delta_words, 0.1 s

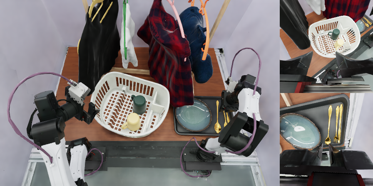R 462 850 368, 4 97 24, 99 0 -16, 23. L -206 660 308, 51 47 72, 81 0 -58, 86. Camera 965, 1 88 48, 100 -1 0

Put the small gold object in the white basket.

R right 13 down 35 away 15 tipnear 2 cw 2 tipright 1 open 1 L right 0 open 1
